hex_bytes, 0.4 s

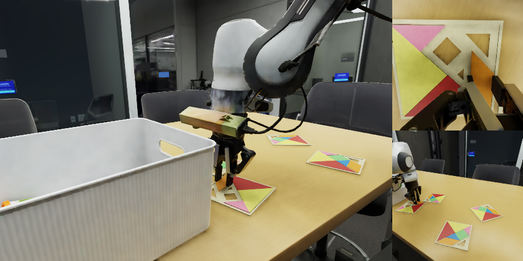R 62 257 510, -7 100 4, -77 -8 63, 29. Camera 273, 0 26 97, 100 2 0

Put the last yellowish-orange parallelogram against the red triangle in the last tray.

8047FD80F800800800FFF
